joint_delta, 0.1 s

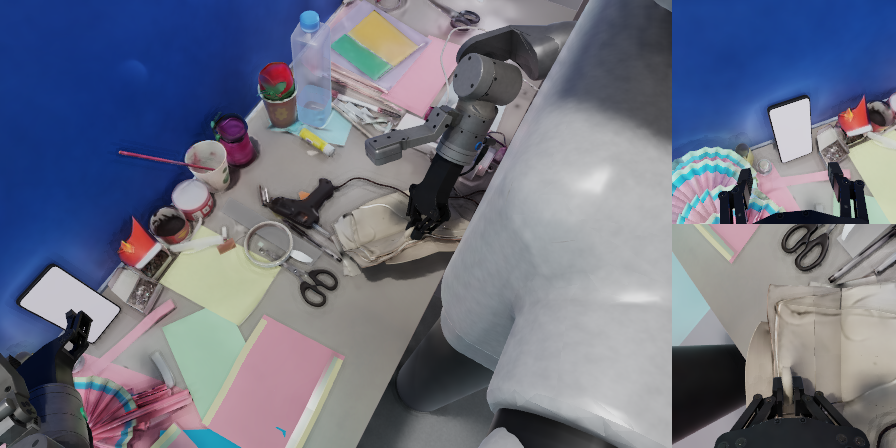R joints -25 55 -24 -127 37 50 21, 159 -94 89, 0 61 -80, 74 -54 -41, 9. L joints 9 25 -18 -117 -10 57 -33, 456 329 217, 77 -22 -61, -26 -96 2, 72. Camera 99 248 763, 23 -38 -90, -85 -52 0

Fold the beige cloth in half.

R545518502534540494552491
